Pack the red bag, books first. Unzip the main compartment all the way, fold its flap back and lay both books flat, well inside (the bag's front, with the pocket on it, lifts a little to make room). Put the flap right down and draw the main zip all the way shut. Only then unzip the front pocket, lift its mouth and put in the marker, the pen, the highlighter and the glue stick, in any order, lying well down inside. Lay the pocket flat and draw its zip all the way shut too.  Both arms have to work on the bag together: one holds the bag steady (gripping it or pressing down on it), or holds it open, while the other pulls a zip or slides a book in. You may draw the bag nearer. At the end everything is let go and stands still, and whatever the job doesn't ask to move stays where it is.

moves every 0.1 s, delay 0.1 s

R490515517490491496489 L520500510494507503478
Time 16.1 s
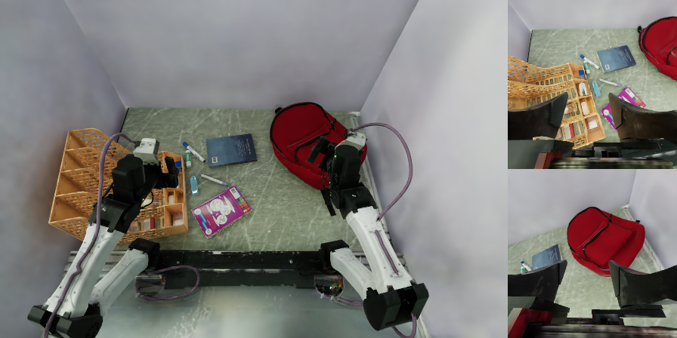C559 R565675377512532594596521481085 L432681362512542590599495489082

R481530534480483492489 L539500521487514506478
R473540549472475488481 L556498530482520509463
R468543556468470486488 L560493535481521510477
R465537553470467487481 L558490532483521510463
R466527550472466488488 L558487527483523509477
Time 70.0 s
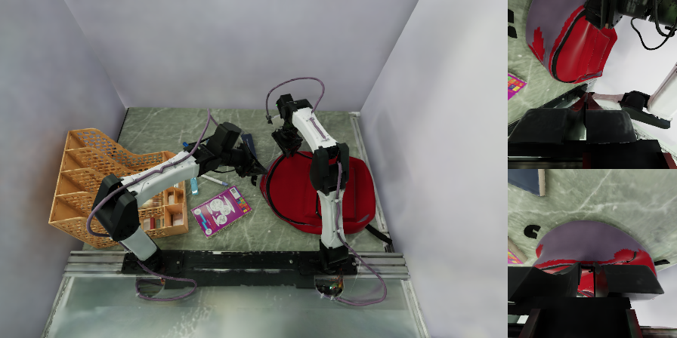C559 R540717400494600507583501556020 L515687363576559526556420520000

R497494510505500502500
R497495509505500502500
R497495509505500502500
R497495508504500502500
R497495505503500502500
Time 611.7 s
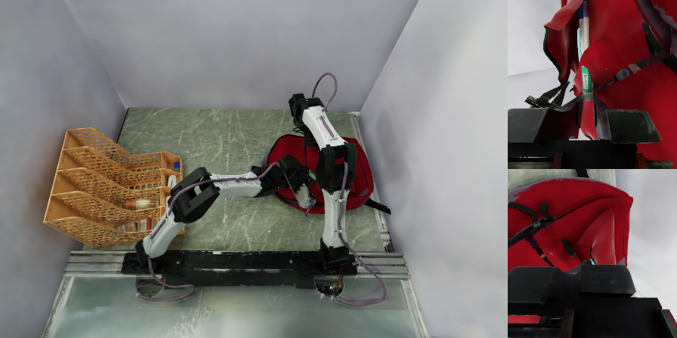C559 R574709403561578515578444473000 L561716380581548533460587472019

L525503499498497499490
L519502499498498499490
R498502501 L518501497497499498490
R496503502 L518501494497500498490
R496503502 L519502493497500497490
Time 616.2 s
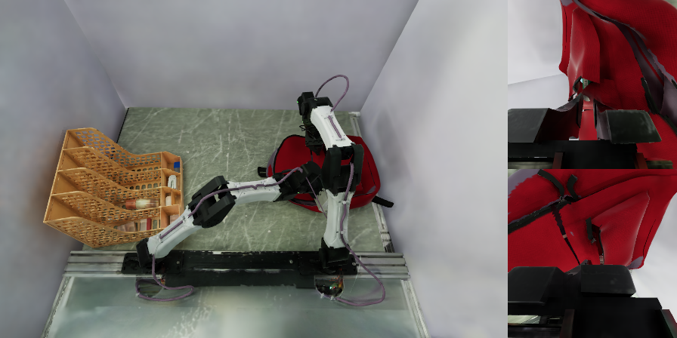C559 R572712401525596510596476484000 L575718377582548532462587468019

R482518497495488534500
R480524496497490523500
R482521497499493514500
R483510501501495509500
R487499506504496506500
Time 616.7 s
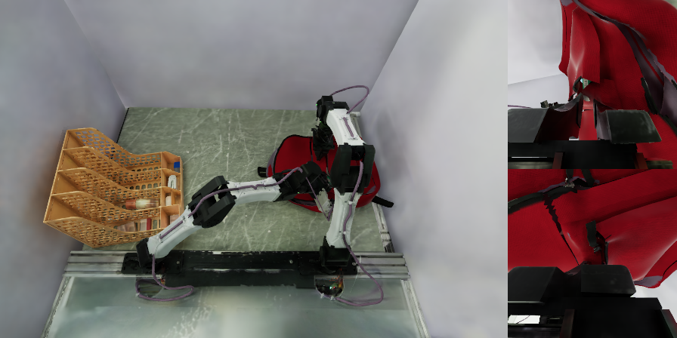C559 R570719399504600505599497490000 L575718377582548532462587468019

R489496506503497505500
R490496504502498504500
R490496503502498504500
R492496503502498503500
R493496503502499502500
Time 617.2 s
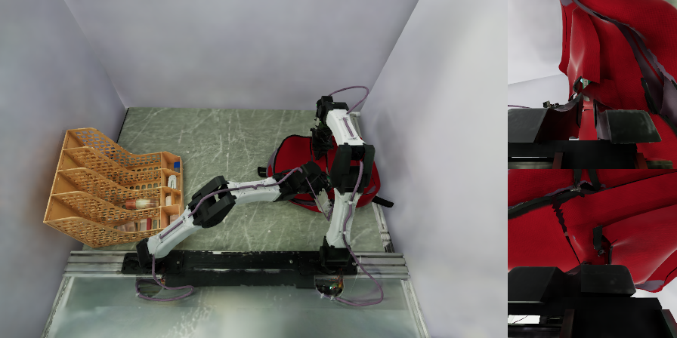C559 R570719399502600506600498492000 L575718377582548532462587468019

R493496503
R494497502
R494497502
R495497502
R495498502
hold
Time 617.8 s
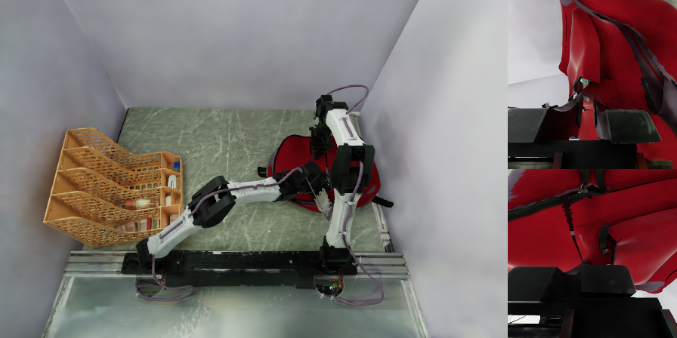C559 R566718400499600509600501494000 L575718377582548532462587468019

R506502499
R509502499499502498500
R509502499499502498500
R508502499
R505502499
R505502499
R505502499
R504502499
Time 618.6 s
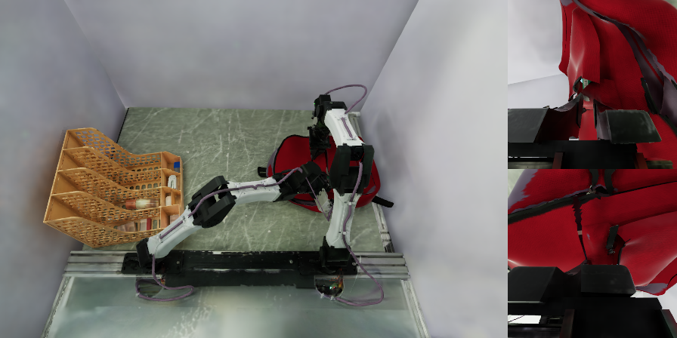C559 R566718400499600509600502494000 L575718377582548532462587468019

R502501499
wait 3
R499504499
R499507499
R499508499
R499511499
R499514499
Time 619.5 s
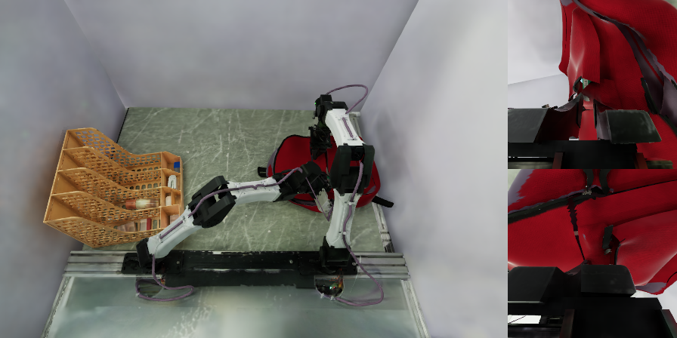C559 R567718400500600509600501493000 L575718377582548532462587468019

R499515498
R499516498
R499518498
R499518498
R499519498 L501498501
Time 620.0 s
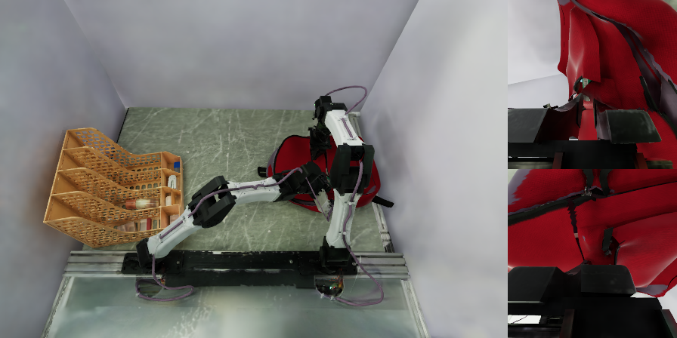C559 R567719400500600510600501493000 L574719376581549532461586468019

R499522498 L501497501
R499523498 L501497501
R499525498 L501497501
R499528498 L501497501
R500500500500500500500 L501497501
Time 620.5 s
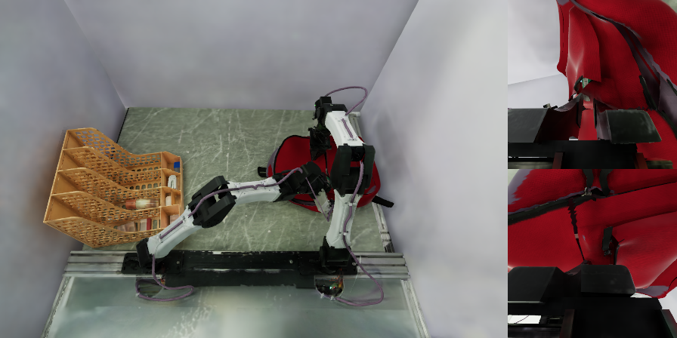C559 R567720400500599511600501493000 L574719376581549532461586467019

L501497501
L501496501
L501497501
R500506500 L501496501
R499510499 L501495501
R499514499 L500494501
R499519499 L500493502
R494519499 L498493501
R490520499 L496493502
R486520499 L493493502
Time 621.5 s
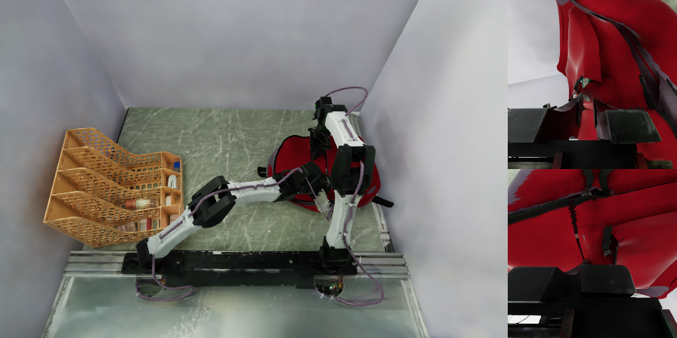C559 R567720400500599512600501493000 L574719376581549532461586467019

R482519499 L490493502
R478518499 L487493503
R477515499 L484493503
R477515499 L482494504
R478515499 L481495505
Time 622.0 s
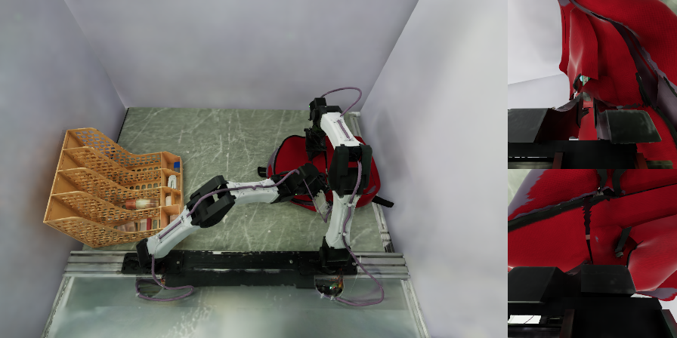C559 R563721401502599513600499492000 L572718376583546532463588470019

R480515499 L484496506
R476515499498499502500 L484496506
R474515499498499503500 L484497507
R472515499498499504500 L483497507498498502490
R471515499497498504500 L482496507498498502490
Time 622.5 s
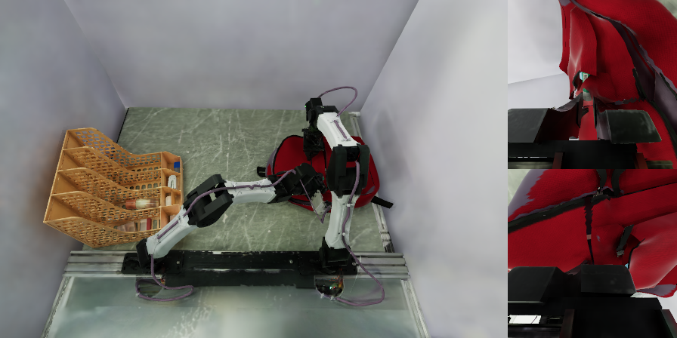C559 R561721401506599513599496491000 L570718375583546531463588470019

R469515499497498505500 L483497507498498502490
R468515500497498505500 L483497508498498502490
R470515499497498506500 L484497508498498501490
R472516499497498506500 L486497507
R474516499497498506500 L487497507
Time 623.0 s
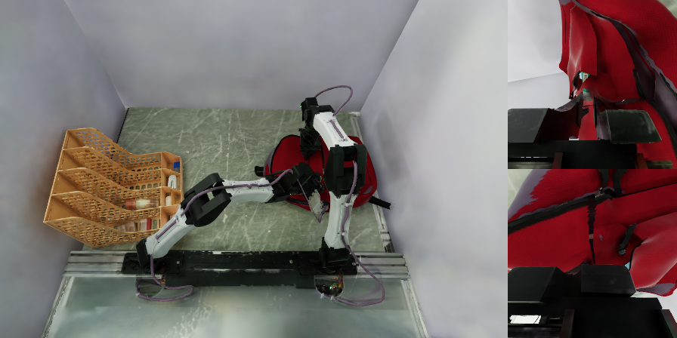C559 R559721401506599514599495491000 L568718376583546531463588470019

R476516499497498506500 L489497507
R476516499497498506500 L489497507498498502490
R476515499497498506500 L489497507498498502490
R477515499497498506500 L489497507498498502490
R477515499497498506500 L490497506
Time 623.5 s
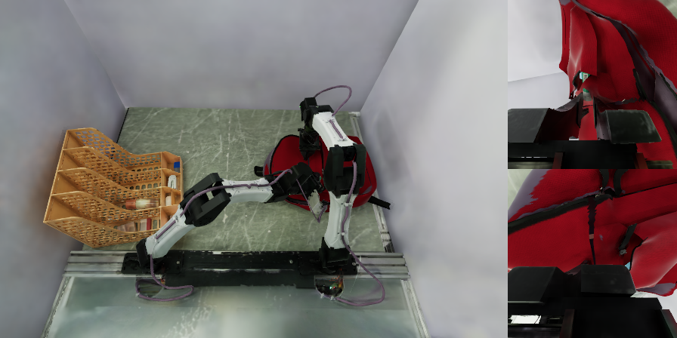C559 R558721401506599514599495491000 L568718376583547531462587469019

R479515498497498506500 L492497505
R481515498497498506500 L494497504
R483516498497498506500 L497497504
R483515497497498506500 L499498502
R483515497497498506500
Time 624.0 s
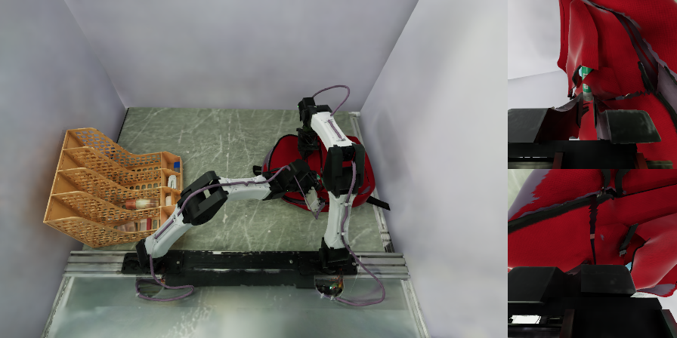C559 R557721401506599514599495491000 L565718378581549532461586467019

R483515498497498506500 L504499497
R483515498497498506500 L505498496
R484515498497498506500 L506498495
R484515497497498505500 L506497495
R484515498497498505500 L506497495
R484515498497498505500 L505497495
R484515498497498506500 L505497496
R484515498497498505500 L504497497
R484515498497498505500 L503497499
R484515498497498505500 L503497499
R484515498497498506500 L503497499
R484515497497498505500 L503497499
R484515498497498505500 L503498499
R485516498497498505500 L502497499496499497490
R486518497497498505500 L502497499491496495490
